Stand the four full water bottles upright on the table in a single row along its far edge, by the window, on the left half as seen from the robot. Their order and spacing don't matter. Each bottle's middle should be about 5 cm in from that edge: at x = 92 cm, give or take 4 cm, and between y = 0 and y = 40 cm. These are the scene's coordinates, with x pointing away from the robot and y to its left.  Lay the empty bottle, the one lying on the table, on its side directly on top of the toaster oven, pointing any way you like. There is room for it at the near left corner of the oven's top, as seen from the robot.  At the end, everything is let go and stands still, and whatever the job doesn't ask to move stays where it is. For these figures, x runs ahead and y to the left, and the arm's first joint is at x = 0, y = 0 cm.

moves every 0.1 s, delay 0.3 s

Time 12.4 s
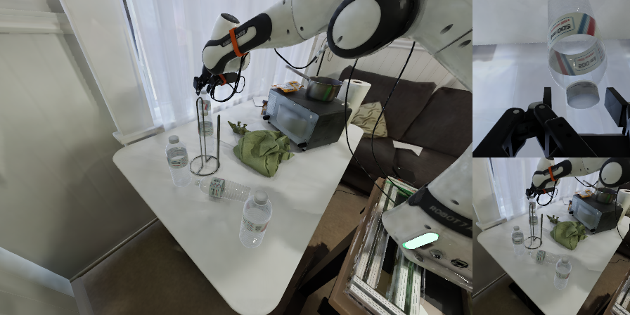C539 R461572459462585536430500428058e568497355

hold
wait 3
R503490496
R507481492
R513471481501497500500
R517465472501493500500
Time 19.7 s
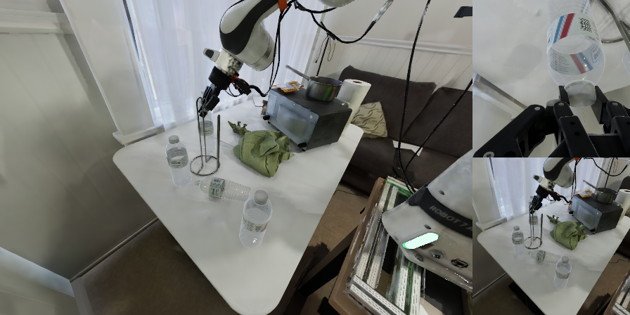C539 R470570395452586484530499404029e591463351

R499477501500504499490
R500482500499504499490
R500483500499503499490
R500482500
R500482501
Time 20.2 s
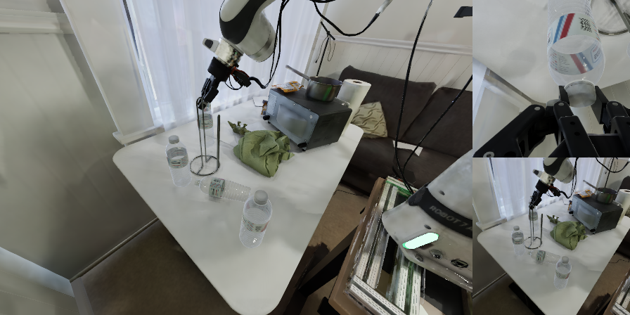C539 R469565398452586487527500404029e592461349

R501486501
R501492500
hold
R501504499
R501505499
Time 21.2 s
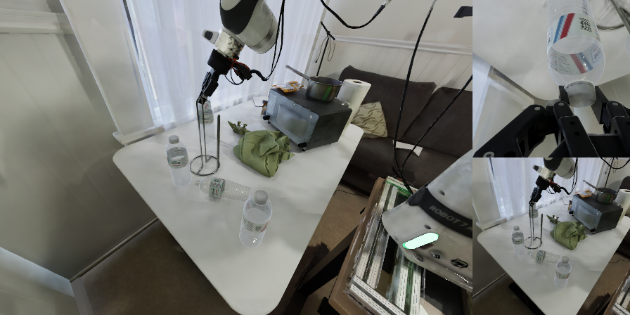C539 R470560398452587487524499403029e593459347

R498501501
R498500501
R498499501
R497499501
R497499501
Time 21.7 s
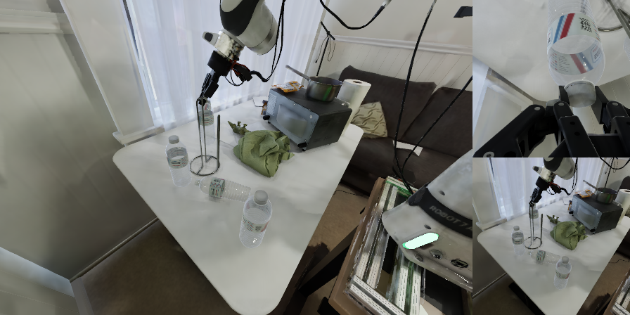C539 R470560397453587487524498403029e593459348

R498499501
R498499501
hold
hold
hold
R491499505500504501490
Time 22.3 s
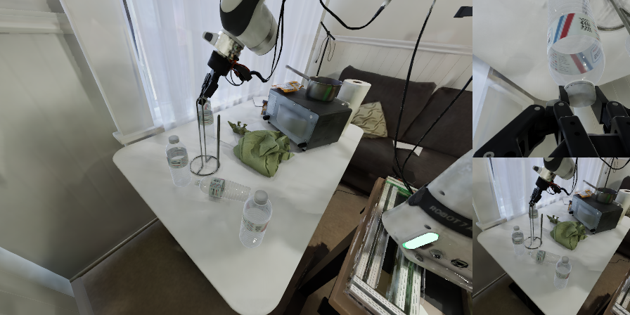C539 R469560398452587487524499403029e592460348

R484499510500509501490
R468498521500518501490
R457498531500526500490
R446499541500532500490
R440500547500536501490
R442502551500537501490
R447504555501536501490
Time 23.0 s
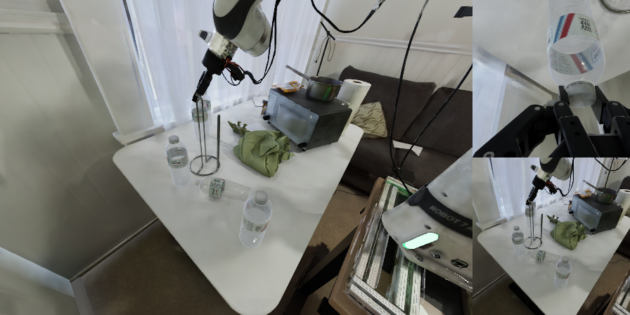C539 R460559404449586498504500400029e585464347

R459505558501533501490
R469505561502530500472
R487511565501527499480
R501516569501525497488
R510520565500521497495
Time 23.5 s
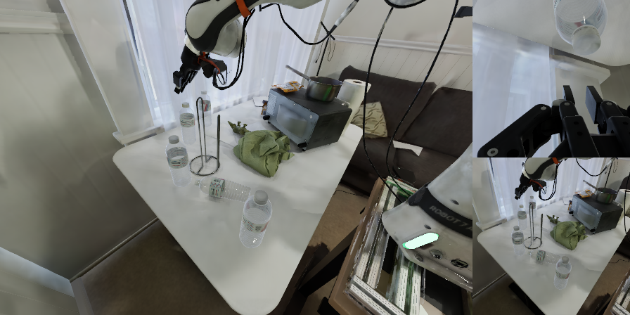C539 R442556420449584519462498407012e571476345

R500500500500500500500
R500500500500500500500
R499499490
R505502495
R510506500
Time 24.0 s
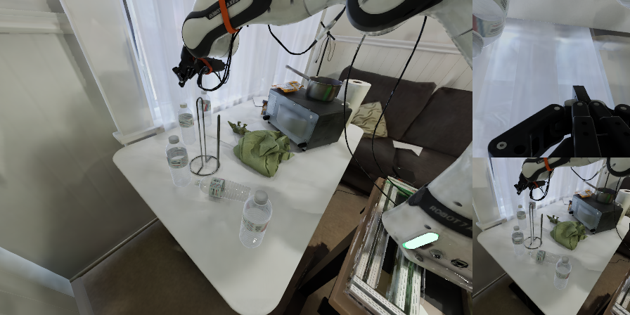C539 R441557435452583529446498416000e565487347

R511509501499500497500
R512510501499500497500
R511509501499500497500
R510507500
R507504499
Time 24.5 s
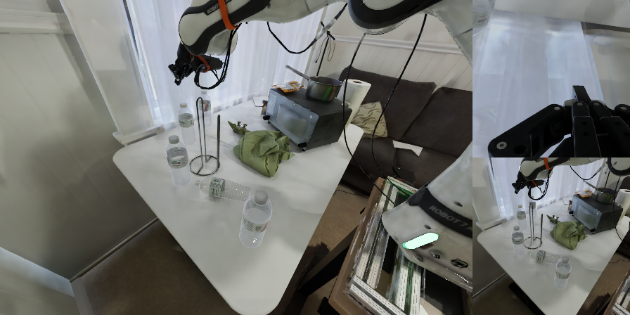C539 R439555433451582528447497415000e565486346

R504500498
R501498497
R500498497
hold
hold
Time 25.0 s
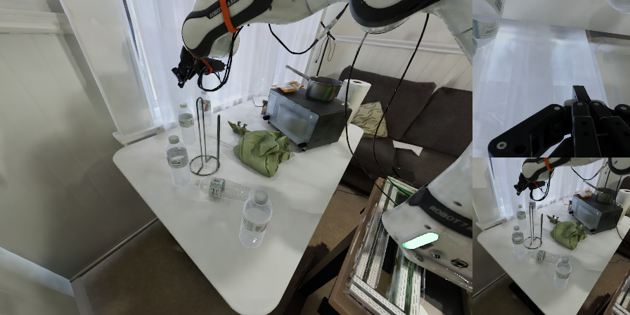C539 R441557434452583528447498415000e566486347

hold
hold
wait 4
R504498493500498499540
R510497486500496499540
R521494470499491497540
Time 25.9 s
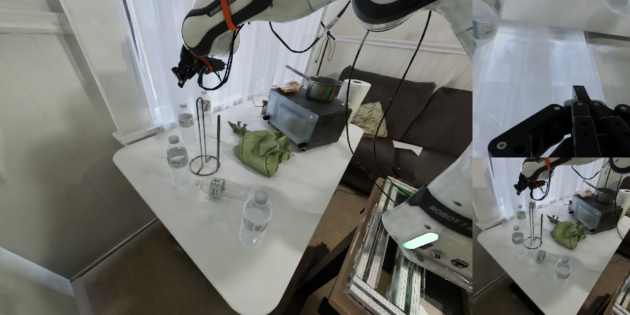C539 R442557433453584527448498415000e567484346

R531490457499488496540
R538487450499486496537
R542487448499486496528
R539492454500488497519
R535498461500490497510
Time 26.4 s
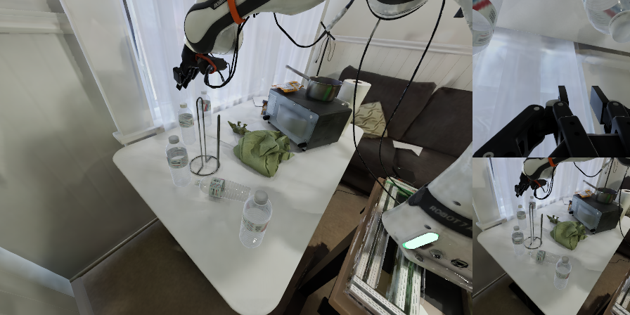C539 R446556424453586521457499410039e571476345

R527507474500494499500
R518513484
R511511493
R505506499
R501501501500501503500
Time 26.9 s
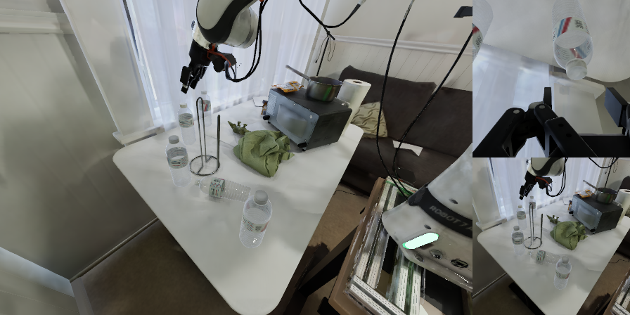C539 R457555410456589514470501404058e579464341

R499496503500501503500
R499495503500502503500
R499495503500502503500
R499497502500502503500
R500499502
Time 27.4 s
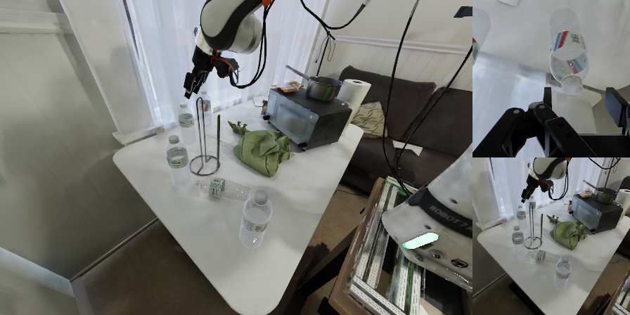C539 R458558409456589514471501404058e580463340

hold
hold
hold
hold
hold
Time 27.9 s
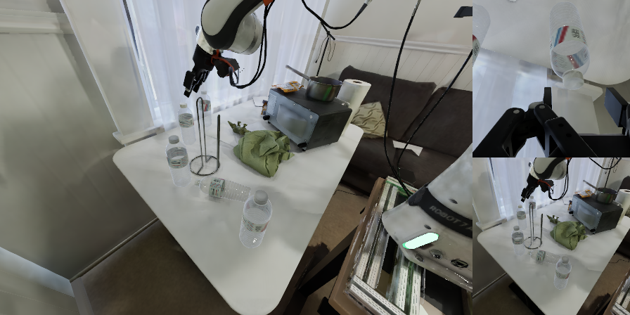C539 R458557410454588515469500405058e580463341

R493509502
R485519503500500501500
R475535506
R465548508500499502500
R463549510
R465544512
R472530512
R479516512
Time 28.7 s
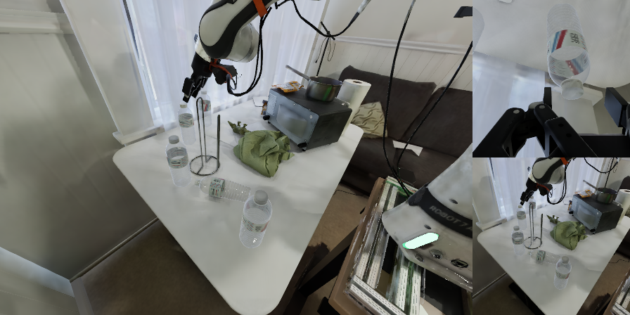C539 R454566409454588514470499405058e577467342

R483506510502500501460
R487502509502500501460
R488502507502500500460
R489504506502500500460
R491505505501500500464
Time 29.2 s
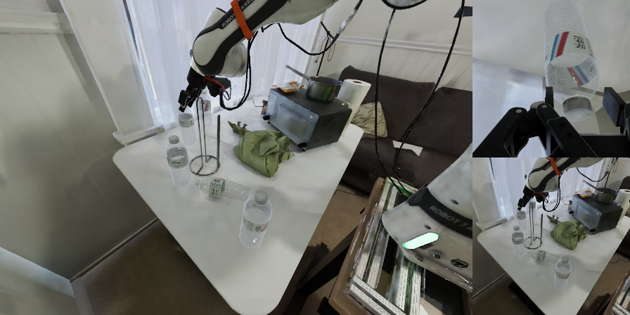C539 R450572411453587513470498405045e572474345

R493507502500500499471
R495507502500500499472
R496507502500500499472
R497507501
R498507501
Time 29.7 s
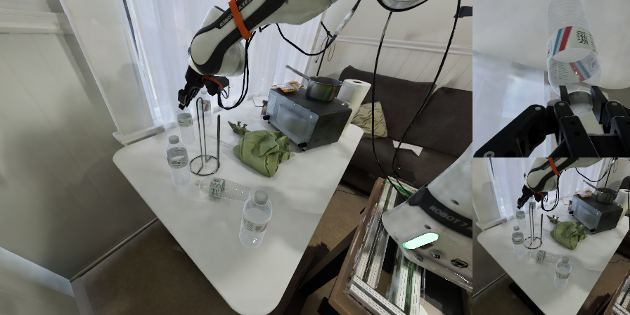C539 R448571412452586515470500405028e571475345

R499507501
R499507501
R499494501
R499481501
R497468503500502499490
R495456506500503500490
R495457506500504500490
R498463505500504500490
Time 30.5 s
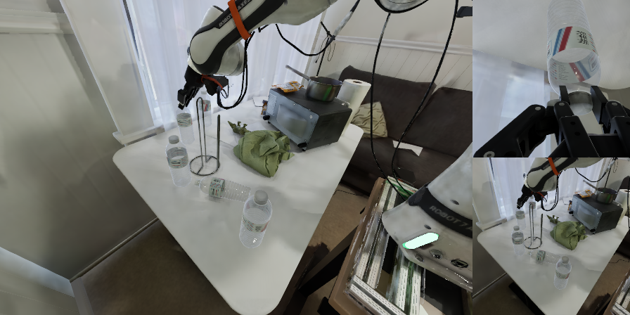C539 R448571412453587514471499404028e571476345

R500471503500503500490
R502478502
R503481501
R503481501
R502482501
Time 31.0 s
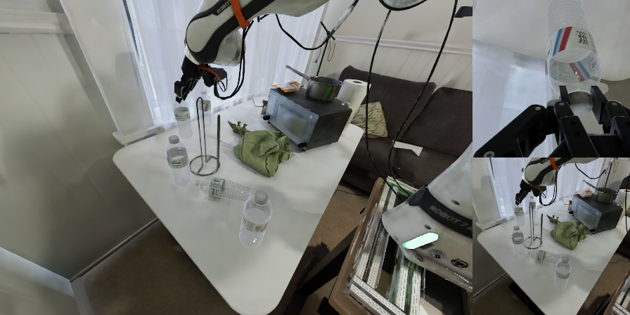C539 R446565413453587514470499405028e571475344

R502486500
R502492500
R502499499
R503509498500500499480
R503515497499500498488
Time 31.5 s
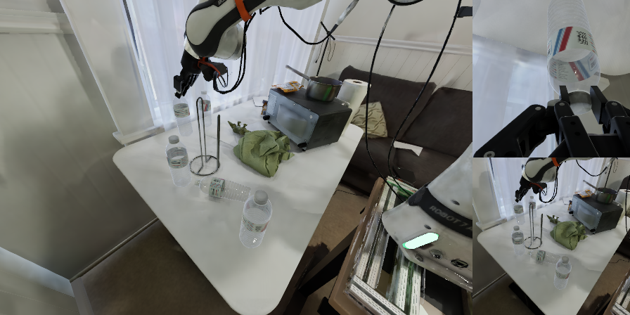C539 R446558414452586516468500405020e572473343

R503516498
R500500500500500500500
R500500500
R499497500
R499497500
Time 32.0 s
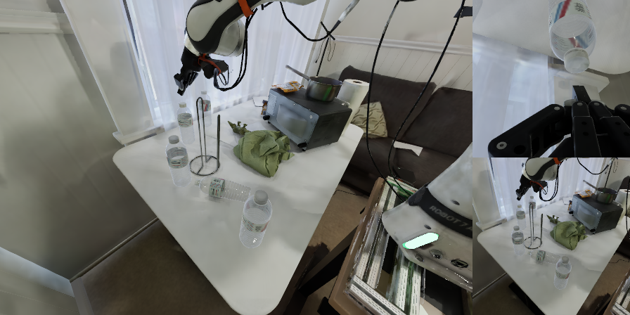C539 R447559413453587516468500405000e573472343

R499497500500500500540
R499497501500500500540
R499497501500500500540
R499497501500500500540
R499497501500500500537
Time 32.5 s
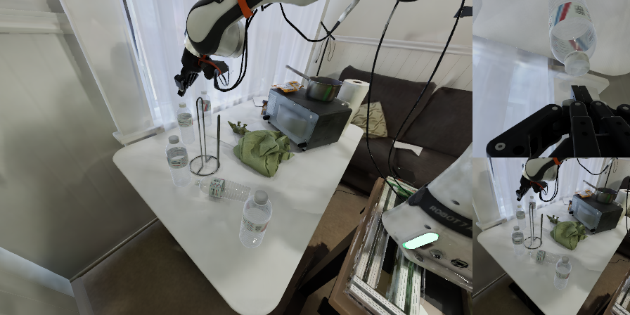C539 R447559413453587516468500405012e572472343

R499497501500500500527
R499497501500500500519
R499497500500500500510
hold
hold
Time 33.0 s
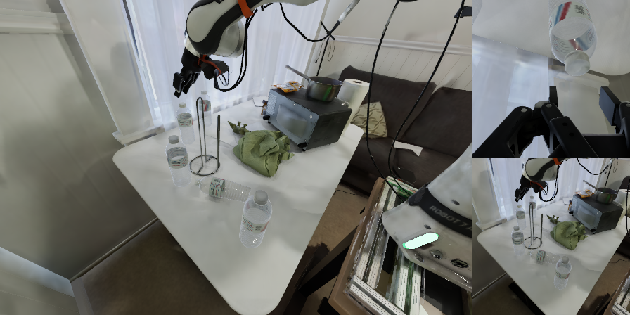C539 R447559414453587516468500405057e572472343

hold
hold
hold
hold
hold
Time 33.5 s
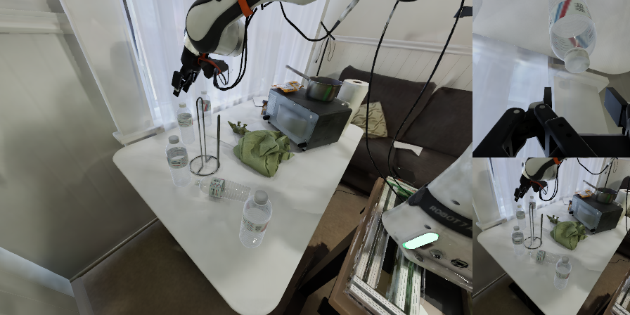C539 R447559413453587516468499405058e572472343

R499508500
R498517499
R497527499501500501500
R496537499
R496537500
R496533501
R496522502
R496512503502501502500
R496506503502501502500
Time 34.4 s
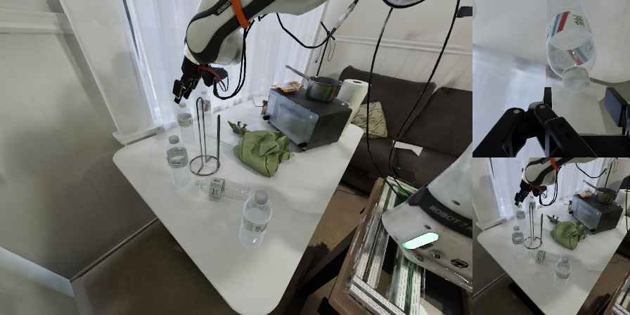C539 R447568412454588515468499405058e571475344

R496503503502500503500
R496503502501500503500
R497503503
R498505502
R499505501
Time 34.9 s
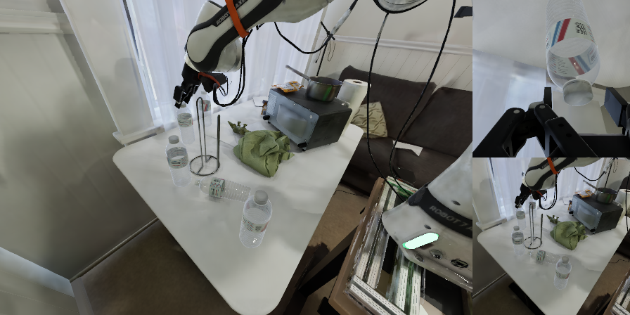C539 R446570413454587516467500405058e570476344

R499504500
hold
hold
R500498499
R500498499
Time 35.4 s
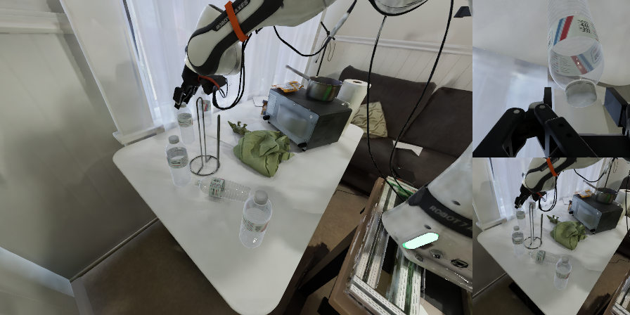C539 R446571413453587517467500406058e569477345

R500498498
R500498498
hold
hold
hold
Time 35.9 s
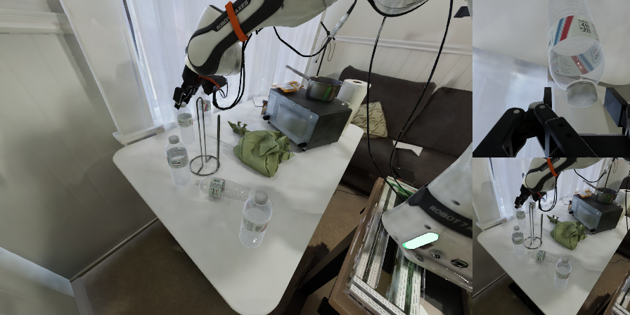C539 R445571413452586516467500406058e570477345

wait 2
R504500499
R507501498
R506501497
R506501497
R504500497
R503499497
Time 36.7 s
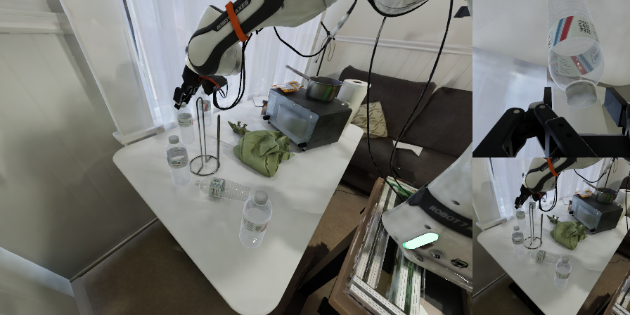C539 R446571413452586516468500405058e570477345

R503498498500500500460
R502498498500500500460
R502498498500500500460
R502499499500500500460
R501500499500500500464
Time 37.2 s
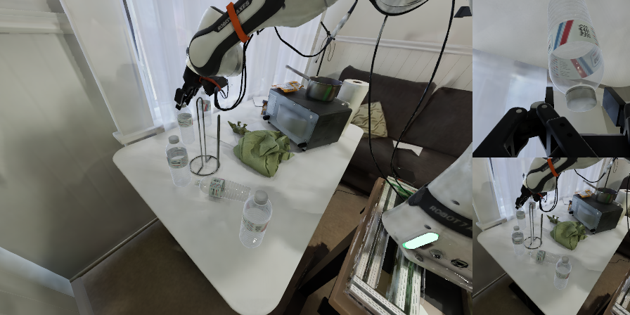C539 R447572413452586516468500405045e570477345

R501500500500501500471
R500500500500500500471
R500500500500500500471
hold
hold
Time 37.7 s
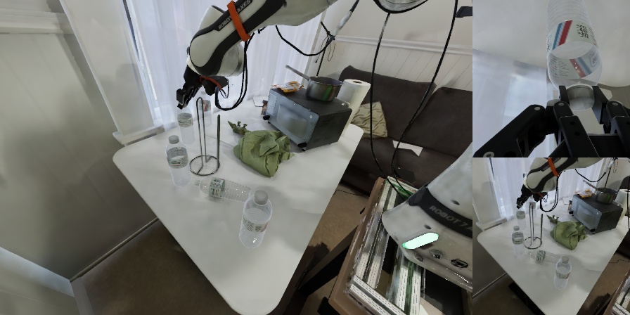C539 R447571412452586516468500405029e571475344

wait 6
R500496500
R500491500
R500480500
R499468500
R497459503500502500490
R495452506500503500490
R495461506500504500490
R494472507500504500490
R494482507500503500490
R494489507
R494491507
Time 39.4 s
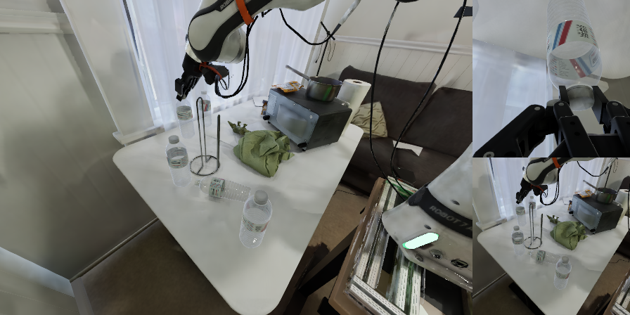C539 R447561412453587516467500405029e573472343

R493490507501503501490
R493490507
R494493505
R495497502
R497501501
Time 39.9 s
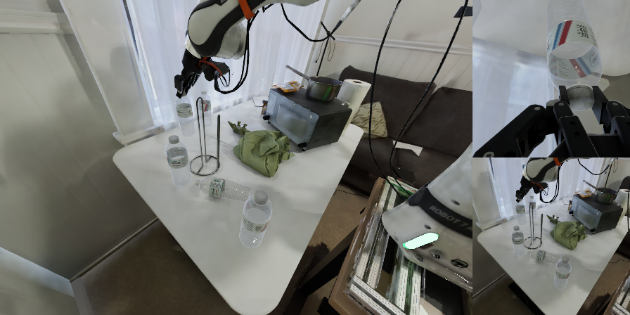C539 R447559413453587517466500406029e573471343

R499503501
R500504502
R500503502
R500502502
hold
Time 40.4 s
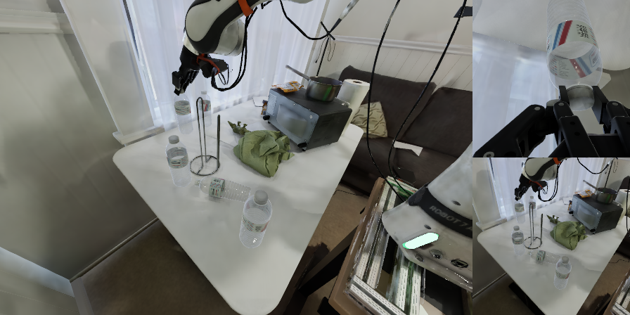C539 R446558413453586517465500406029e572471342

hold
hold
hold
hold
hold
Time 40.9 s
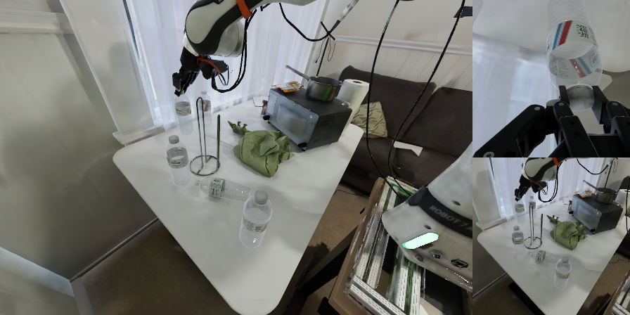C539 R446558414453587518465500406029e572472342

hold
R492499507500504501490
R484499513500508501490
R475500525501513501490
R469502533501517501490
R474504538501517501490
R481505542501515501490
R497505548501513501490
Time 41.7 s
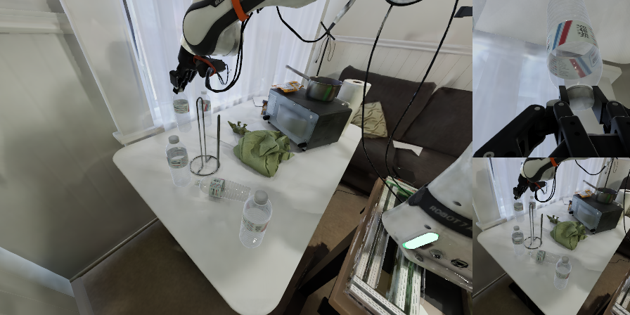C539 R442557419454586523455500411029e569477343

R511504554501511500490
R519505552501509500490
R523507547501507500490
R519516535500505500490
R514524524499503500490
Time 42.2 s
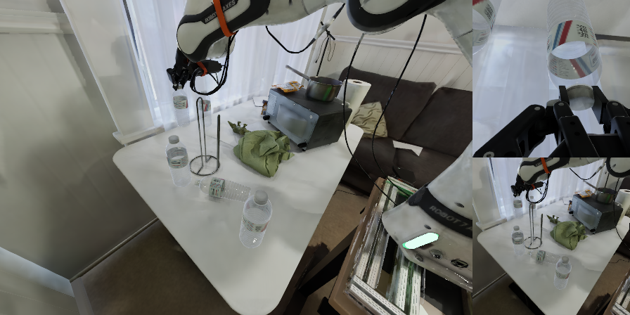C539 R441559435457585532441500420029e564488345

R506529513
R500532507
R497527503
R496521503
R496511503
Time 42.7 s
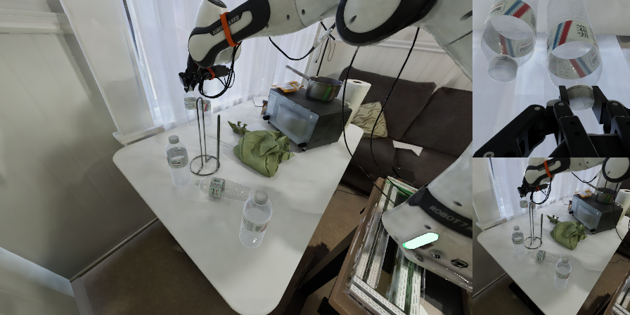C539 R448567444460585534437501423029e565493349

R496503503
R498503502500500501529
R499503501500500501529
R499503501500500501529
R501506500499500500521
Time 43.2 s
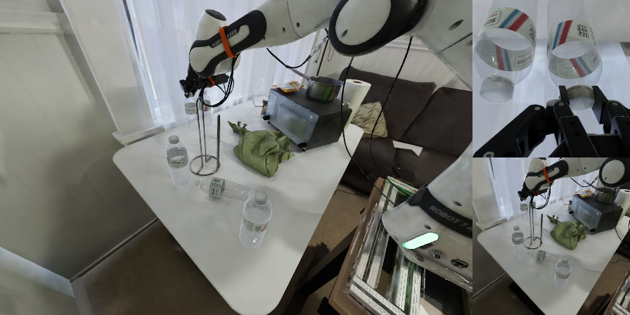C539 R447571444459585534437501423029e564496350

R502510499499500499512
R502510498
R502508499
R501504499
hold
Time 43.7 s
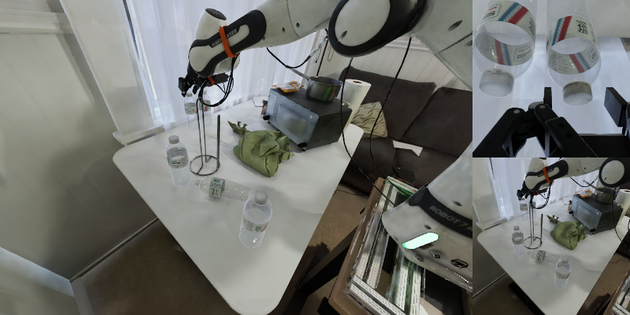C539 R446571445459584535437501422058e564496350

R500498500
R500498500
hold
hold
hold
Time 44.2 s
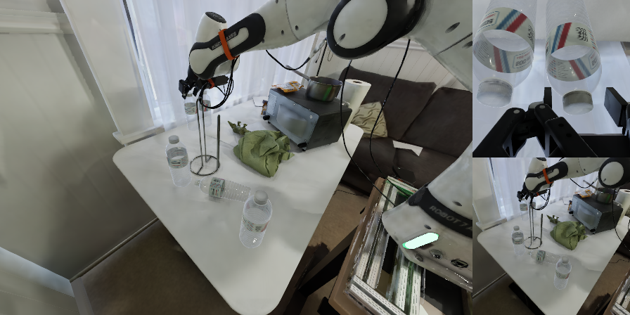C539 R447572445459584534437500423058e564497350

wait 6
R506491496
R510482492
R512473481
R515466470
R513465448499502499500
R511467430498503499500
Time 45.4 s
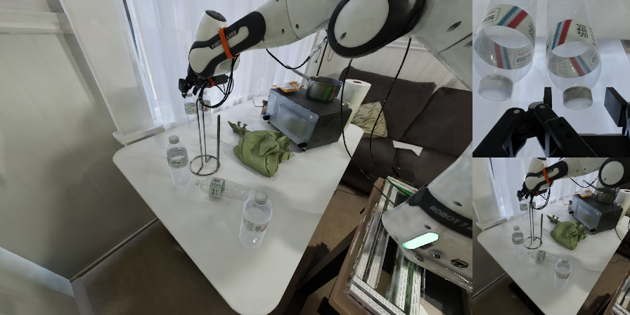C539 R447569445458584535437501423058e564493348

R508471414498505499500
R508475405498506499500
R511479403499506498500
R513481404499507498500
R517483406499507499500
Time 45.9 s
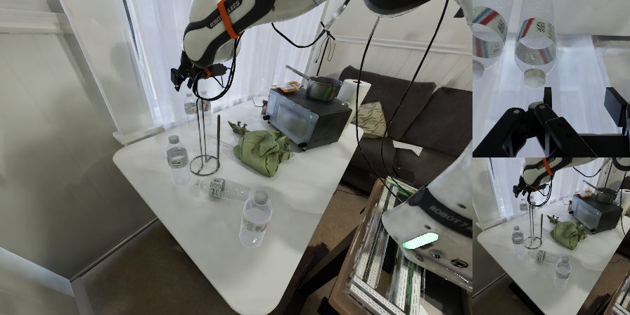C539 R443557424458584535436500423058e565477337

R518484407499507499500
R523487408499507499500
R526490408500507500500
R533495409500507500500
R539498410499507499500
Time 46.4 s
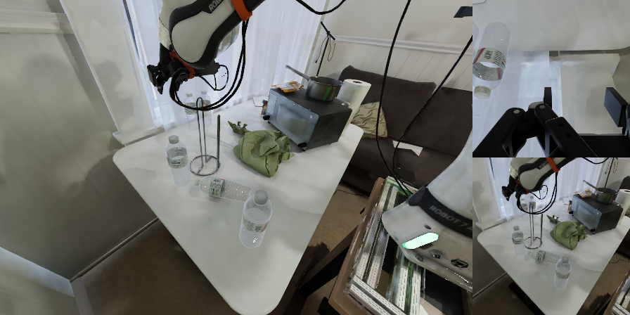C539 R442550390461584538431500428058e568462319

R547504415499506499500
R553507420499506499500
R554512432499506499500
R553515441498505499500
R544517458498504499500
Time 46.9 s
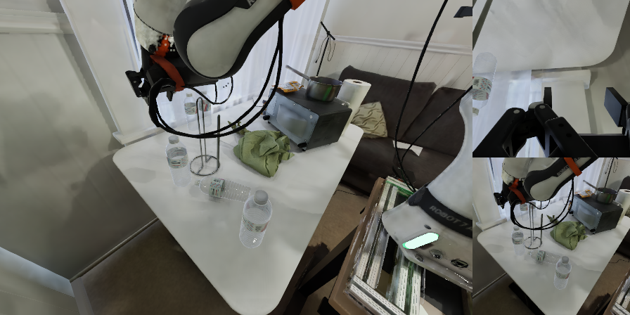C539 R448549359463583541426501433058e576453305

R536517471499503499500
R526512484
R518507490
R513502493
R511500493
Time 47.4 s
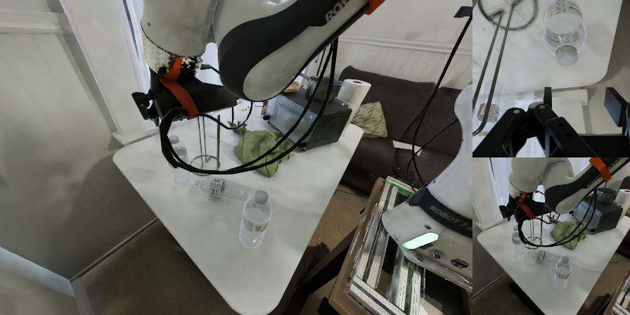C539 R459554344466584542423500437058e583447300

R510499492
R510500492
R509500492
R507500494
R504499496
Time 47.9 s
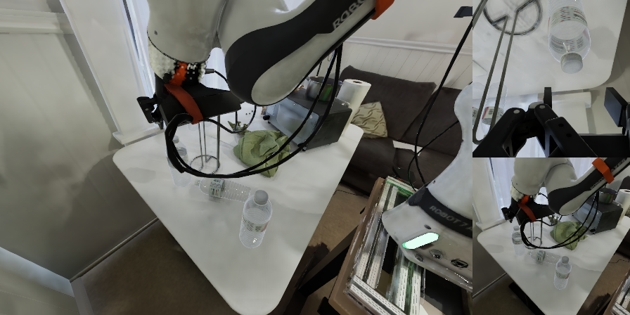C539 R461555344467584542422501437058e584447300

R501500498
hold
R498501500
R497501500
R497501500
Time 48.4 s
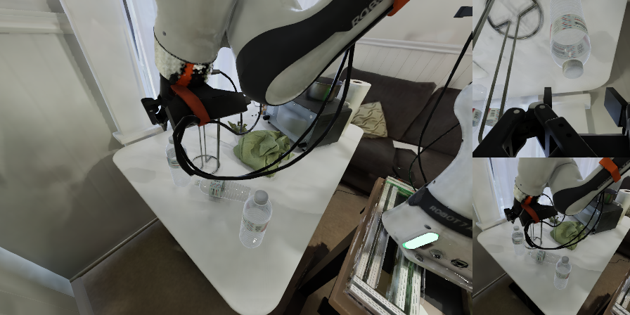C539 R463555342466584542422500437058e586446301

R497501500
R497501501
R498501502
R498501502
R498501502
R498501502
R498501502
R497500501
R497500501
